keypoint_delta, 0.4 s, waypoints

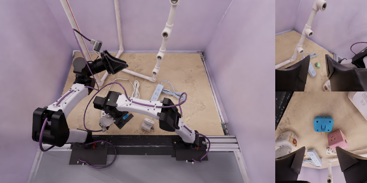R -74 754 266, 5 100 5, -70 0 71, 84. L -64 506 440, 92 -18 35, 22 -49 -84, 43. Camera 855, 0 88 48, 100 0 0

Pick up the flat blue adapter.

R479526493511499516521498514 L500502501502498496500502503
